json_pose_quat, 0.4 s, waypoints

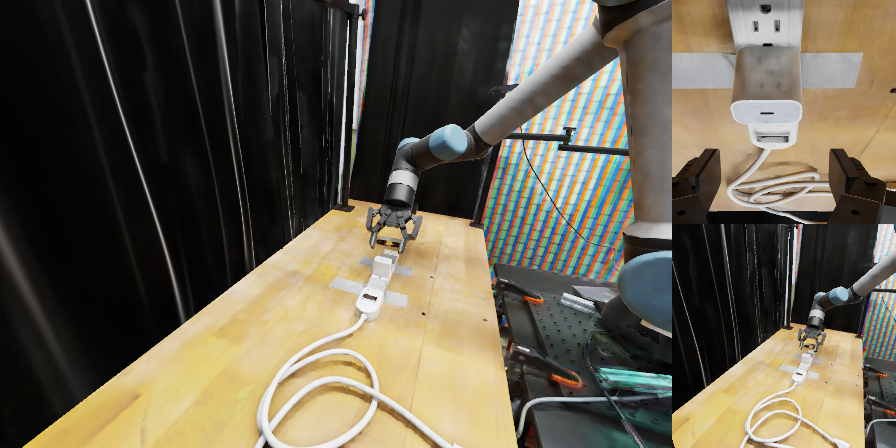R 511 -19 110, 0 71 -71, -100 0 0, 58. Camera 411 588 423, 33 -85 -40, -92 -38 4
{"arm": {"position": [0.511, -0.019, 0.110], "rotation": [0.269, -0.654, 0.653, 0.271], "gripper": 0.058}}

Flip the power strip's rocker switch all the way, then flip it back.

{"arm": {"position": [0.511, -0.013, 0.125], "rotation": [0.270, -0.655, 0.652, 0.269]}}
